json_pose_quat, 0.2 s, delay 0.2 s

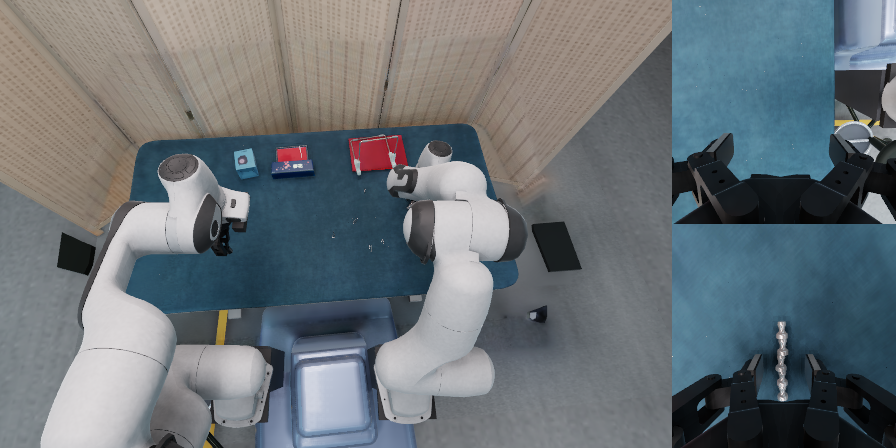R 583 -346 23, 0 0 -100, -64 -77 0, 38. L 334 242 312, -1 -1 -100, -100 3 1, 85. Camera 5 -21 1149, 39 -2 -92, -2 -100 2
{"right": {"position": [0.583, -0.346, 0.023], "rotation": [0.002, 0.941, -0.338, 0.001], "gripper": 0.038}, "left": {"position": [0.334, 0.242, 0.312], "rotation": [0.005, 0.697, -0.717, 0.001], "gripper": 0.085}}

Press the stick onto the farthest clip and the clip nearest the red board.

{"right": {"position": [0.584, -0.346, 0.020], "rotation": [0.001, 0.941, -0.338, 0.002]}}
